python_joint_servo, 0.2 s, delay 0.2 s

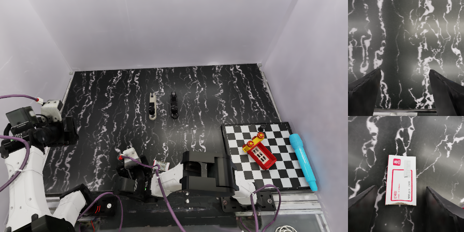R joints 86 122 65 12 55 39, 161 143 21, 85 34 -41, 38 -92 2, 64. L joints 26 53 50 -49 16 19, 223 372 179, 66 1 -75, 2 -100 0, 66. Camera -129 -37 835, 55 0 -84, -3 -100 -2
right.servo_j([1.504, 2.132, 1.132, 0.201, 0.956, 0.683])
right.gripper.move(0.064)
left.servo_j([0.458, 0.927, 0.878, -0.851, 0.282, 0.327])
left.gripper.move(0.066)

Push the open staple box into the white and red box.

right.gripper.move(0.050)
left.servo_j([0.458, 0.927, 0.878, -0.851, 0.280, 0.327])
left.gripper.move(0.067)
